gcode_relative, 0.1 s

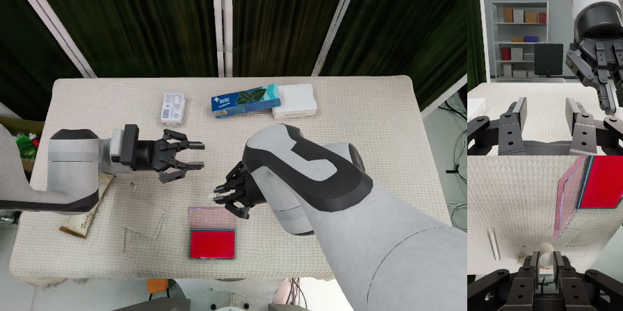R 352 32 153, -3 70 -71, -100 -3 1, 14. L 443 98 163, 6 -100 1, -100 -6 1, 40. Camera 172 -2 859, 37 2 -93, 6 -100 1

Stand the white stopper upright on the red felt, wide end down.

T1 G91 G1 X-10.4 Y2.6 Z-3.8 A-3.9 B-0.1 C0.0 S4.3
T2 G91 G1 X0.0 Y0.0 Z0.0 A0.0 B0.0 C0.0 S39.7
